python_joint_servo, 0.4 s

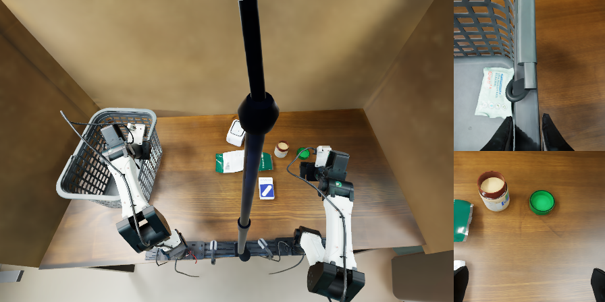R joints -17 53 52 -45 -6 -11, 270 -314 222, 69 -10 -72, -8 -100 5, 102. L joints 28 85 85 -54 22 27, 366 372 267, 66 -9 -74, -13 -99 0, 20. Camera -124 41 993, 53 0 -85, -3 -100 -2
right.servo_j([-0.302, 0.924, 0.904, -0.786, -0.113, -0.196])
right.gripper.move(0.102)
left.servo_j([0.491, 1.487, 1.481, -0.943, 0.387, 0.480])
left.gripper.move(0.020)

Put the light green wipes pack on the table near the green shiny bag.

left.servo_j([0.525, 1.507, 1.505, -0.964, 0.404, 0.496])
left.gripper.move(0.009)
